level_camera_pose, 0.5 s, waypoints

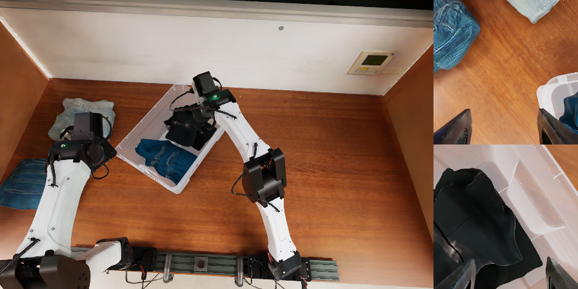R -40 740 513, -23 86 46, 90 2 43, 51. L -361 685 299, -36 87 33, 69 1 72, 50. Camera 893, 2 89 45, 100 -2 0
R490685378477586546590502543051 L410671325464587533569501572050

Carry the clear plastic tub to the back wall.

R493679383458578547577505563050 L425675325450581533556501583050
